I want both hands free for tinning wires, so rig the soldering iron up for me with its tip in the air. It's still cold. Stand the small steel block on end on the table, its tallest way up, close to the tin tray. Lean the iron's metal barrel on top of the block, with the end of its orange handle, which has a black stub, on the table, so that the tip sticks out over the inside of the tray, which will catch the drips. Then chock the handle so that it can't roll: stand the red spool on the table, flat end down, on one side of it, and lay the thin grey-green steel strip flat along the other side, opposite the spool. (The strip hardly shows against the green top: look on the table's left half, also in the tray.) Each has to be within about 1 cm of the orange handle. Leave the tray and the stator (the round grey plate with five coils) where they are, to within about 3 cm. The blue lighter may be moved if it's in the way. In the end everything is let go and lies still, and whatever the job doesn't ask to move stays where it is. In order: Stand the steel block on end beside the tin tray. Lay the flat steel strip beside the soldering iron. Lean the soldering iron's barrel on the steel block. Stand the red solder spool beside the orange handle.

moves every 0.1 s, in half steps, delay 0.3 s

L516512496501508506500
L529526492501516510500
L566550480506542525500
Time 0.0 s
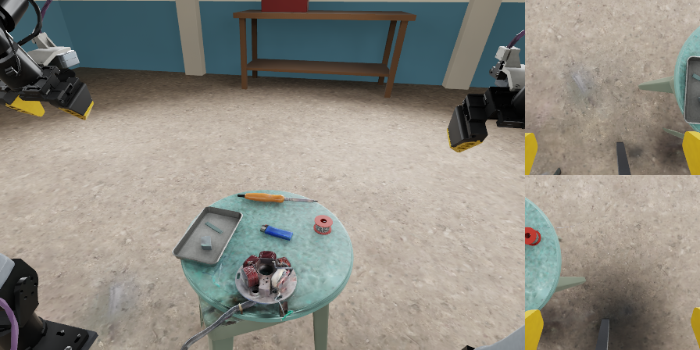C532 R589549348511588547598499479093 L403549385510588547598500480093

L592558468511562537500
L606556464519582548500
L601550471524586553500
L592546478527588557485
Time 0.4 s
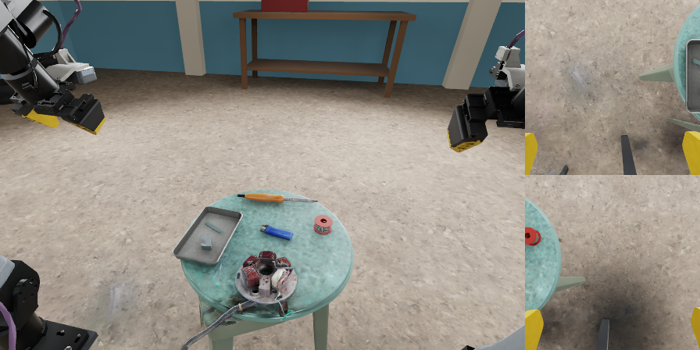C532 R589549348511588547598499479093 L411558382510590542594505467093

L586544483527590557485
L581542484525590557479
L581542486525590557486
L581548488521592560479
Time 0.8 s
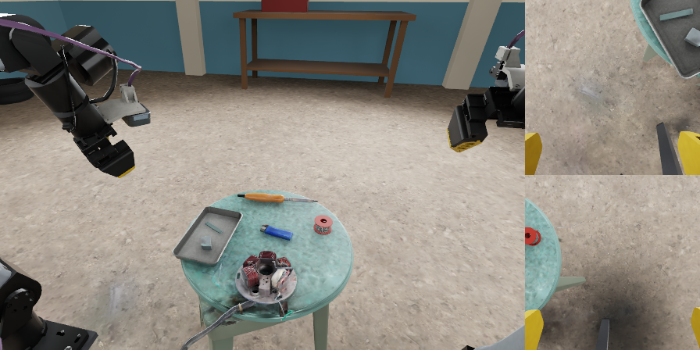C532 R589549348511588547598499479093 L430570374509591541562528426083

L581554488519594560486
L577556491519596560482
L575556491519598560489
L572560494519598560489
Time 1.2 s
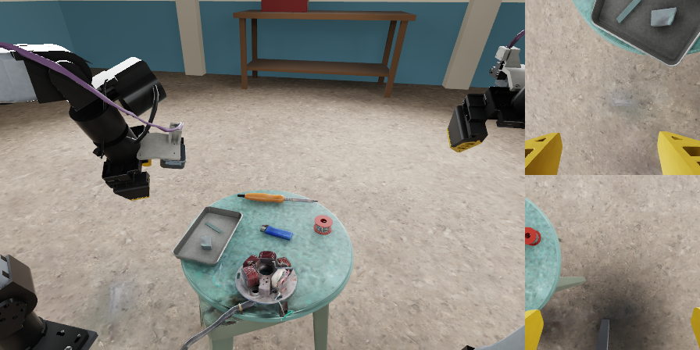C532 R589549348511588547598499479093 L445578369506589545508544411056

L572564496519600560494
L565572501519600560500
L561578503517602560500
L546582511516592554500
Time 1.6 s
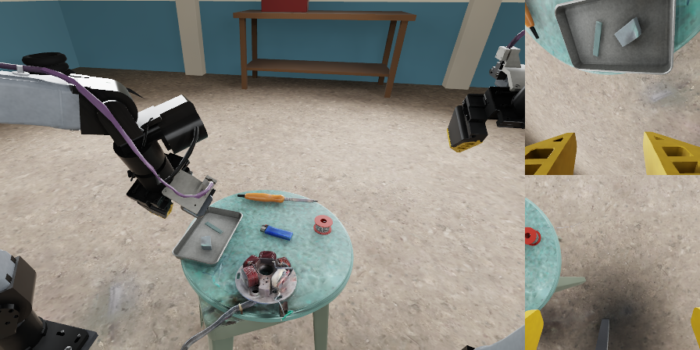C532 R589549348511588547598499479093 L458589365504588548452543424039

L537580519515584548500
L521564521513564536500
L515546522512548527500
L511522517509530517500
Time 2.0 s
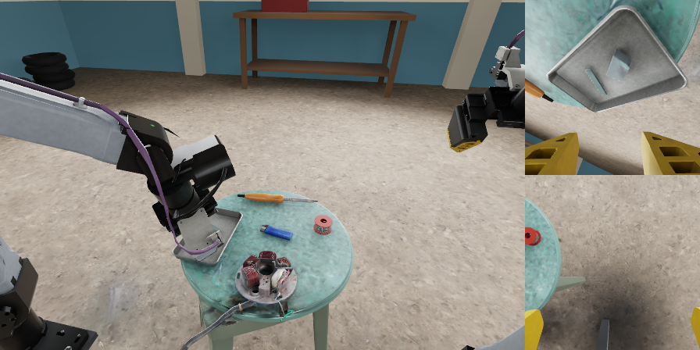C532 R589549348511588547598499479093 L466602365503586550413527459037

L506510513508518511500
L499506508505508507500
L493506505503504508500
L488508504501502508500
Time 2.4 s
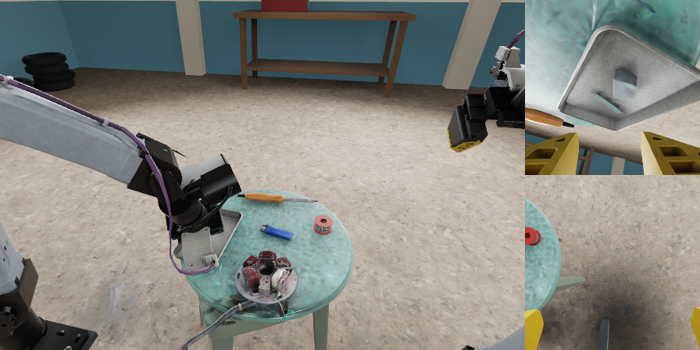C532 R589549348511588547598499479093 L470609367506585552403518481037

L488508502501502508500
L488508502501500508500
L490506501501500506500
L492504501
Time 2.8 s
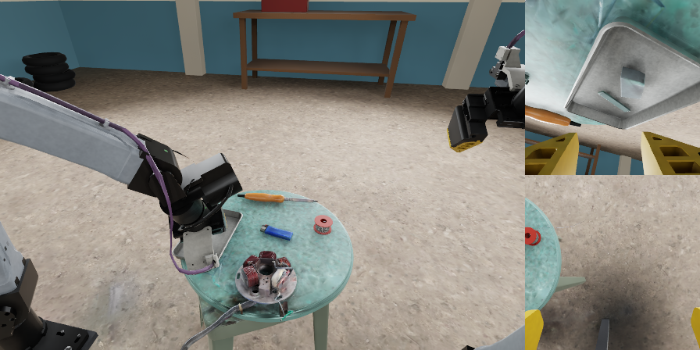C532 R589549348511588547598499479093 L470609367507584553403518485037

L494502501
hold
hold
hold
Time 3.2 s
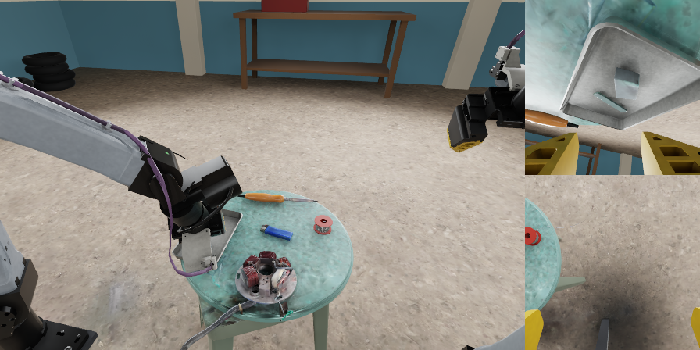C532 R589549348511588547598499479093 L469610367505584554402516485037

L495514505499498504500
L493528509495496509500
L490554516492494515500
L491568522491494520500
L499554520494496515500
L511532521497496507500
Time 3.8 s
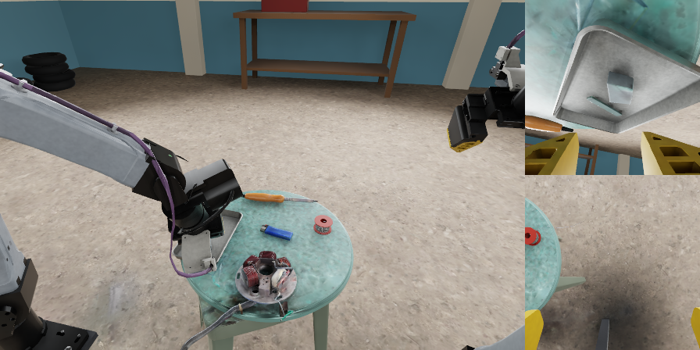C532 R589549348511588547598499479093 L468613368501585552402511484037

L523510521500498498500
L518514515498498500500
L512514510
L507514503
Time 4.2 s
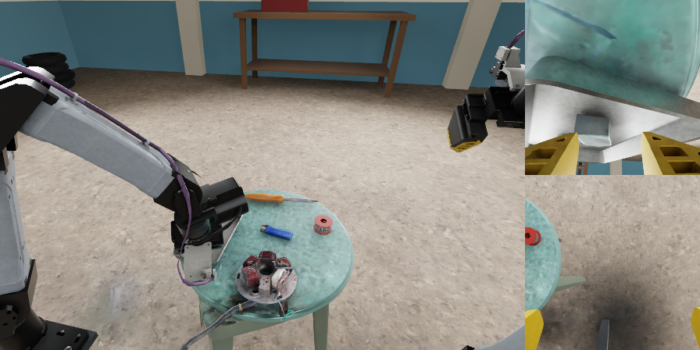C532 R589549348511588547598499479093 L465623370491587549402501480037

L504514499494500501495
L504514499494500501495
L502514500494500501490
L500514498492500503492
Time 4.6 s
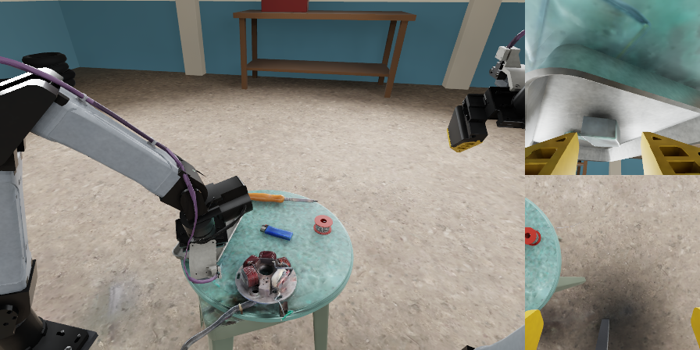C532 R589549348511588547598499479093 L467623372491586550402501480036

L497514496492500503486
L503504495494500501490
L507494495497500496488
L508494497497500496488
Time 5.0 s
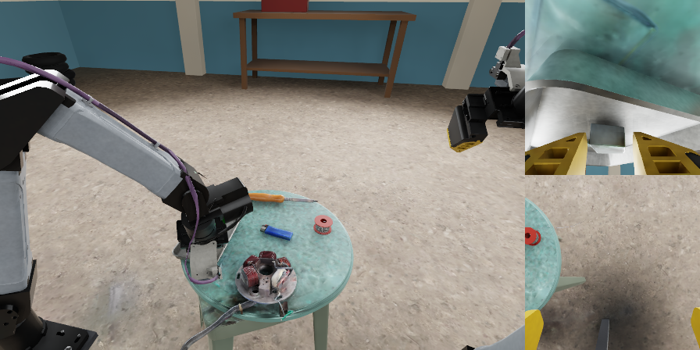C532 R589549348511588547598499479093 L466625373490586550402500479024

L512478500501500492489
L519460503504500487490
L525416508506500485490
L532374513508500485490
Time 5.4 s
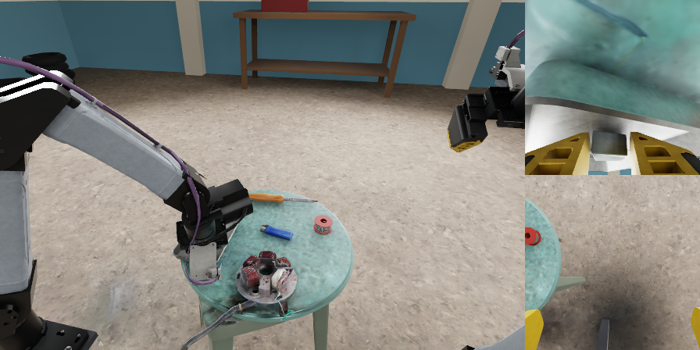C532 R589549348511588547598499479093 L466625373489587549402499479022

L535368517516472471490
L525388517523444462490
L507430509526420456490
L497452508529404451490
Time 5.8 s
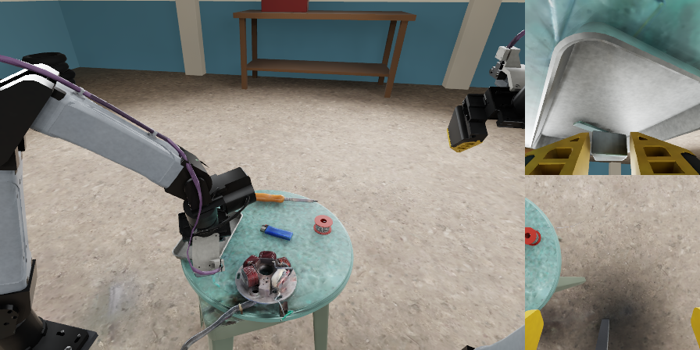C532 R589549348511588547598499479093 L470617373493587548402503479022

L504458512534398442490
L511460517539392436490
L513466520543392433490
L513472522544392431490
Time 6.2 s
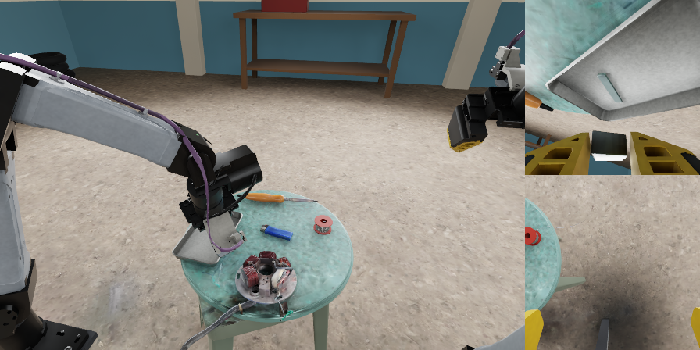C532 R589549348511588547598499479093 L472607375492585552418524448022

L513474522546394429490
L516472524548396424490
L518472526551398422490
L520472525553400419490
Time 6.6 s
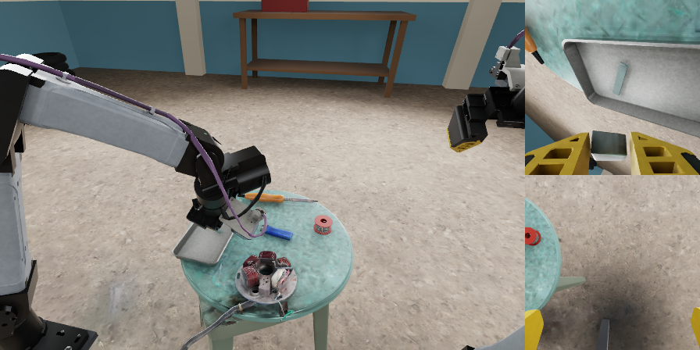C532 R589549348511588547598499479093 L474605376488580559463551423022

L522474525555404417490
L522474527554406415490
L524472527558408413490
L526472528560410410490
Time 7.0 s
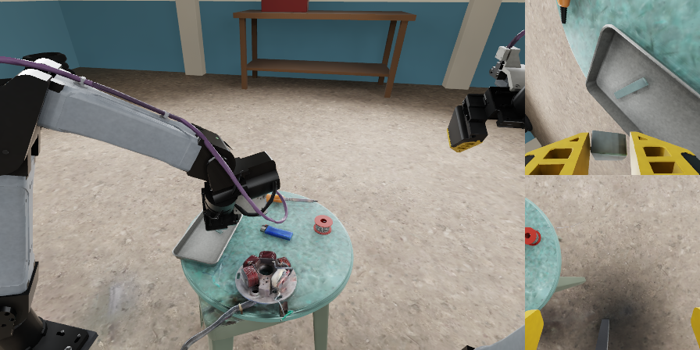C532 R589549348511588547598499479093 L476604378483574565520567429022

L528474528561414408490
L529476530561416406490
L531478532563418404490
L535478535564420402490
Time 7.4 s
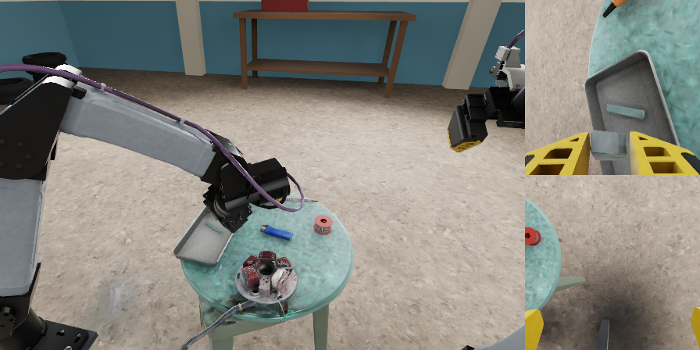C532 R589549348511588547598499479093 L479604381480568571570561462022

L549488543563430408490
L562498552560438414490
L569524557549458436490
L567544559538472458490
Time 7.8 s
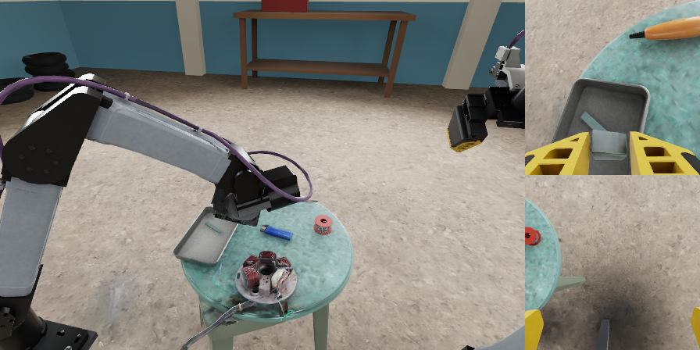C532 R589549348511588547598499479093 L482606385476561576595531506022

L547540544529484478490
L527528532524490486490
L510500525523492491490
L507480523523494491490
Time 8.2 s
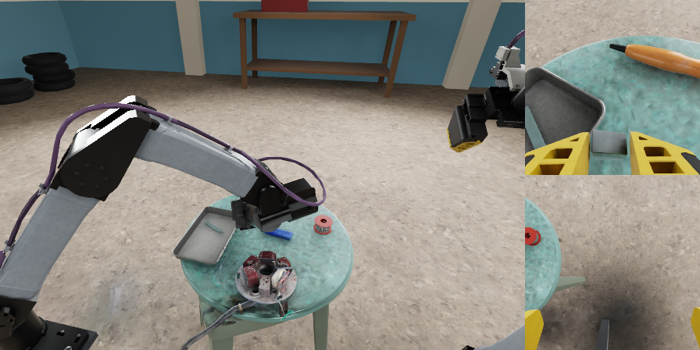C532 R589549348511588547598499479093 L492615390475556579596505527022

L505478521521494491490
L505478519521494493490
L503480518519494493490
L503480518519494495490
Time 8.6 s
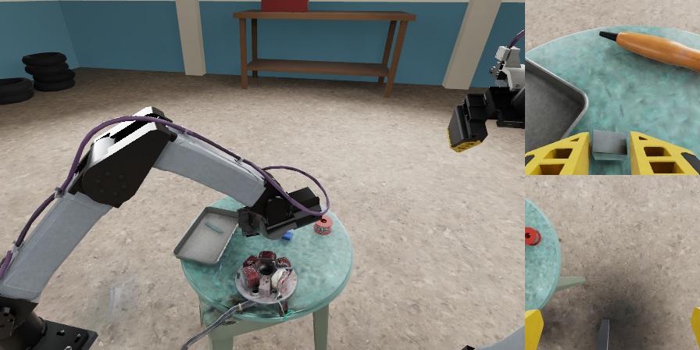C532 R589549348511588547598499479093 L494619391475556579596502528022

L502482516518494495490
L502486512514496498490
L501490508510498499490
L501492506
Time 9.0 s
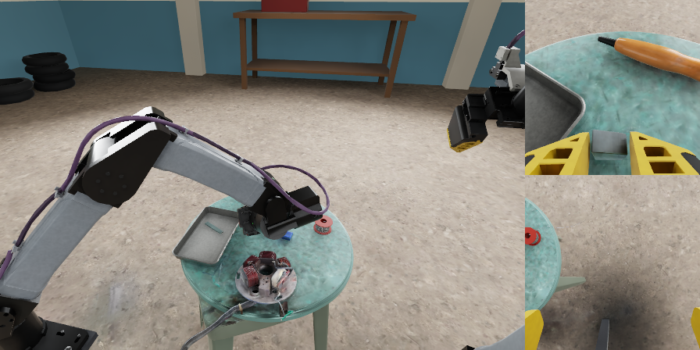C532 R589549348511588547598499479093 L494618393475553581596499530022

L500496502
hold
hold
hold
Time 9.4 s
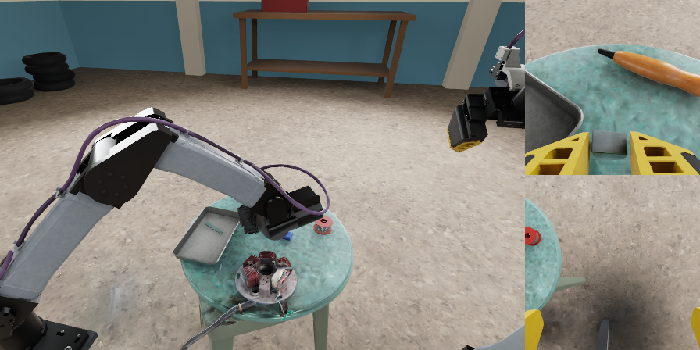C532 R589549348511588547598499479093 L494616394475549583595497531022

L496508503496500503490
L495514507492500503490
L495520507493500505490
L499524504493502505490
L504524499493502505490
L505522495492504503490
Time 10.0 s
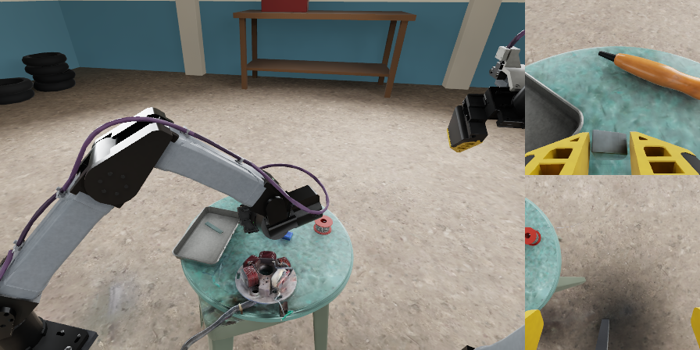C532 R589549348511588547598499479093 L494616395474549583595497532022

L505518495494504503490
L503514495494504503490
L503512495492504503490
L503514493492504503490
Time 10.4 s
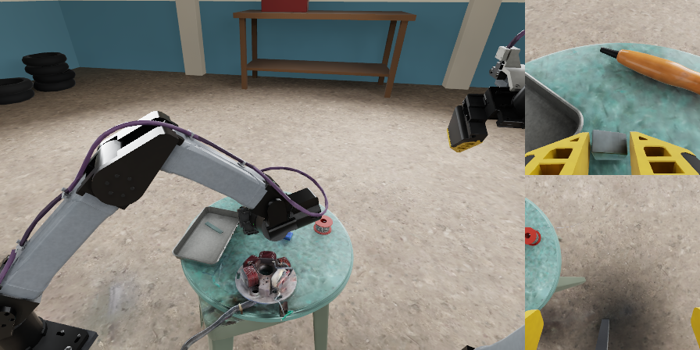C532 R589549348511588547598499479093 L493619396472549583595499532022

L501514494492504503490
L501514494492504503490
L501514494492502503514
L501514494494502503500
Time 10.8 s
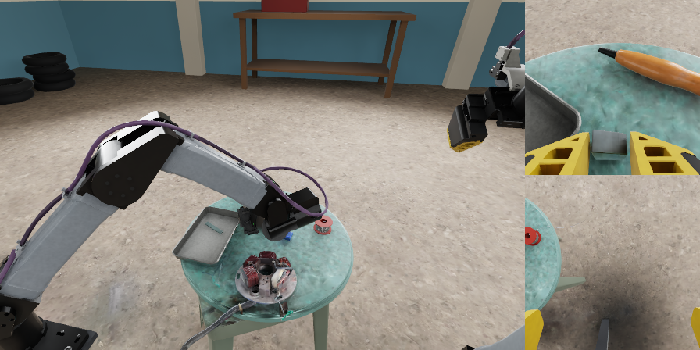C532 R589549348511588547598499479093 L494619396473549583595498532022

L501512496494502501509
L501508496
R481510507500498500500 L502482498499500496500
R464518513500494500500 L500460500503500492500
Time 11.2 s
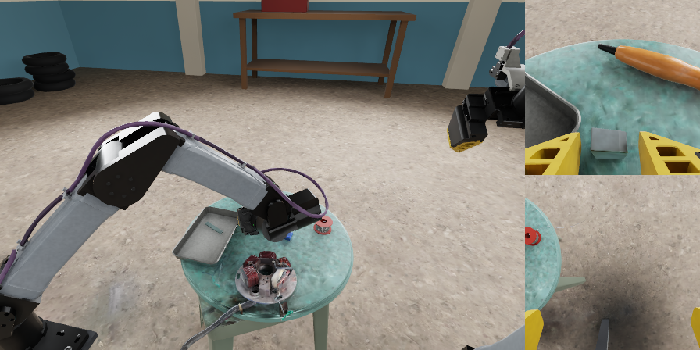C532 R589549348511588547598499479093 L494620396473550582595500531034

R417540526500486500500 L496420501502500488500
R386548535504484497500 L492380503500502486500
R361550545506480497500 L453342513486506488506
R358544551510482497500 L412324523471510494506
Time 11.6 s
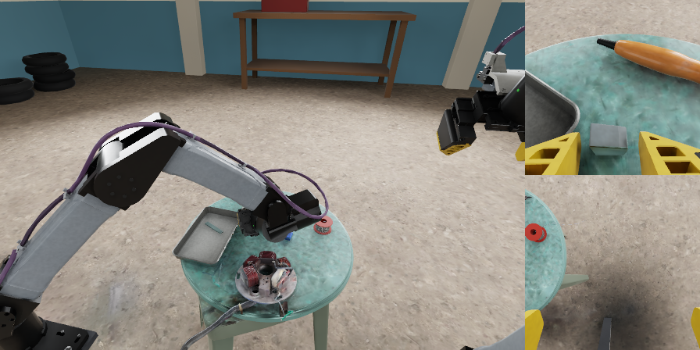C532 R584552349507589545599500484093 L494621395473551582595500531034

R361544559512482498492 L361348532458514504530
R362548563510480499492 L337386532449518510527
R359556569508478499483 L326428524444522516537
R355558572506476499487 L328450515442528517524
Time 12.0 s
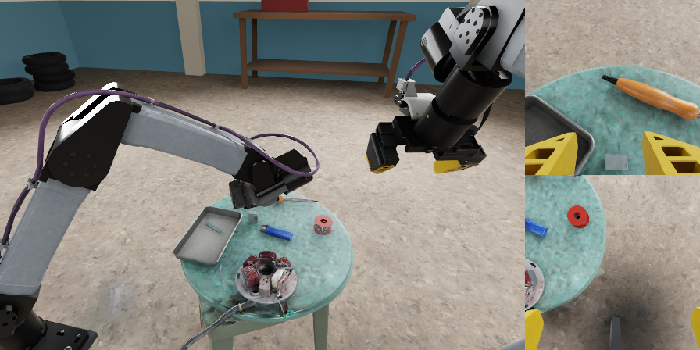C532 R558562355498590544600500505091 L488600399479558579596495529045

R351558570508472499479 L334456510445530512516
R349556571508468499484 L335452508449530510500
R345552573510464501477 L357448503456528506500
R342544578512462502485 L381444499464528503500
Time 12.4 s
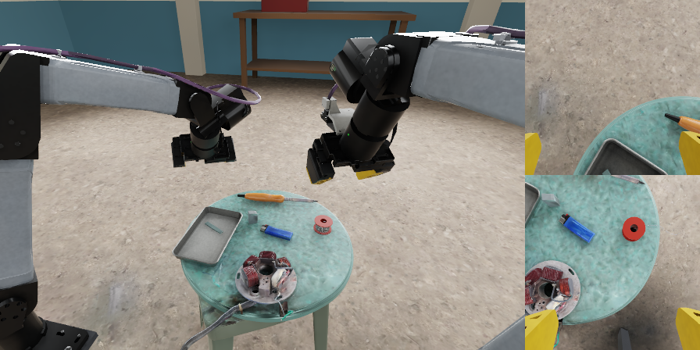C532 R533572363489590542597501524069 L460587409479575563596506526089

R340544578515456504484 L426440495478526499500
R337550572513450504491 L454440491487522496500
R340566568509448505495 L481452483493516495500
R344578563507444505500 L495458482499512494500
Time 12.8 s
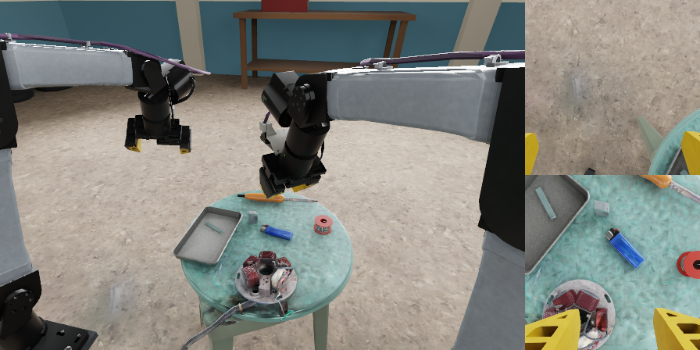C532 R508585371483591538591499542041 L434583414478586546597516517092

R368586554507448505500 L502462484503506493500
R393590544507454505500 L500462488505504493500
R428568531507464505500 L501462490507502493500
R447544524507474505500 L501460492509502493500
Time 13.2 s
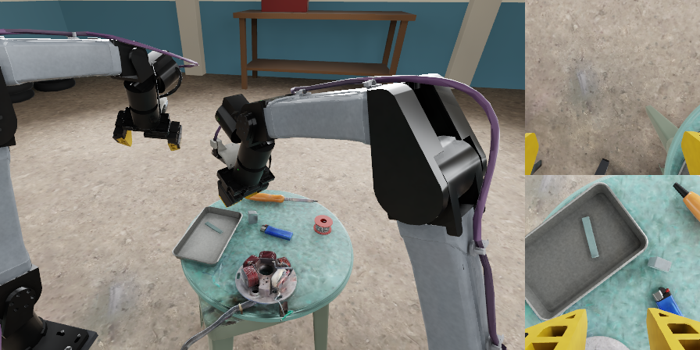C532 R484599381473590534578499563035 L430581413480589541598518509092

R464514517507482507500 L501462494509500493500
R472498514507486507500 L499472496507500495500
R477494509505490505500 L500488500
R481498507503492504500
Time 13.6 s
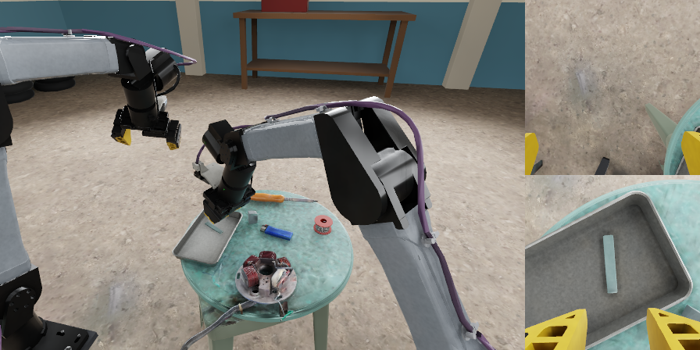C532 R476612385469590530568499574035 L430578412482589542598516508092

R483498507503494504500 L500508500
R484502504503494504500 L500508500
R488504502 L500508500
R492504501 L500508500
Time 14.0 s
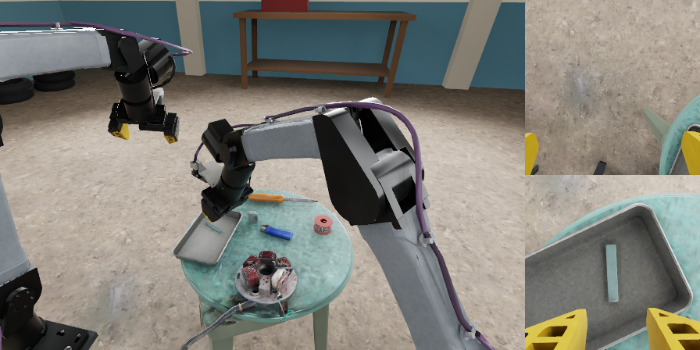C532 R474611386467589531566499575035 L430575412484588544599514508092

R494504499 L500508500
L500506500
L500506500
L500506500
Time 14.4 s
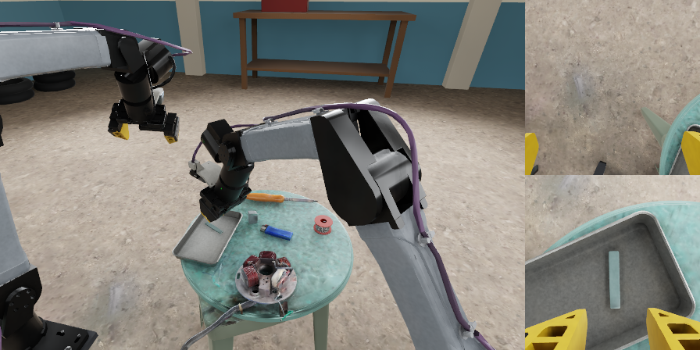C532 R473611386465589530564499577035 L430575412484588544599514508092

L500506500
L500506500
L500506500
L500506500
L500506500
L500506500
L500506500
L500506500
L500506500
L500504502
L500504502
hold
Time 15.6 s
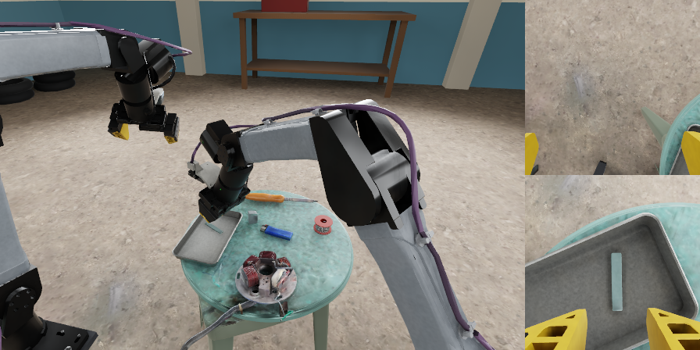C532 R472612386464588530564499577035 L430575412484588544599514508092

hold
R499514504498500498500
R495528507
R490554514495500495500
R488576514491500493500
R488570514493500493500
R493554507493500495500
R494530503
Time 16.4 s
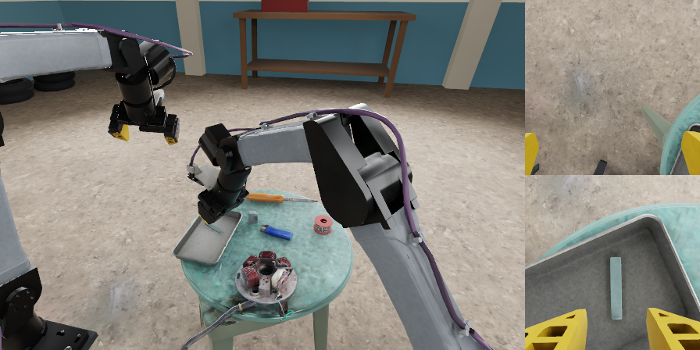C532 R471616388465589530564499577035 L430576412483588544599515508092

R495518505
R494518503498500498500
R496522501
R498520498
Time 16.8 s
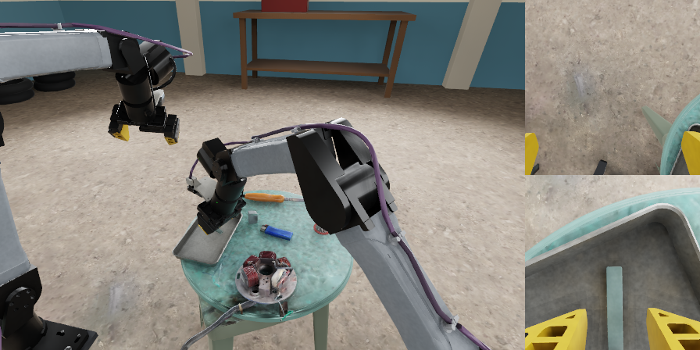C532 R470624389467591527564500577035 L430576412483588544599515508092

R499516496
R499510496
R500510498
R500512498498500498491
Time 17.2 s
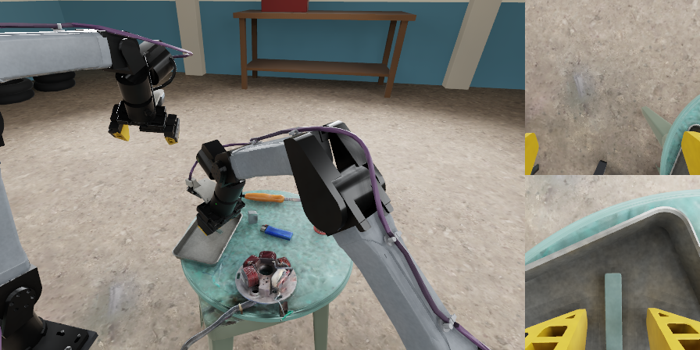C532 R469626390467591527564500577035 L430576412483588544599514508092

R500512498498500498491
R499512496498500498486
R501512494497500496490
R501512494497500496485
R503512493495500497490
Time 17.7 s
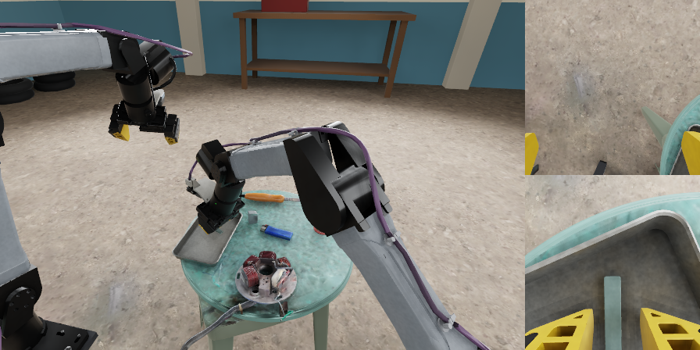C532 R469626390467591527564500577024 L430576412484588544599514508092

R505512493495500497490
R505514493495500497491
R503496495500500498491
R502478498502500502491
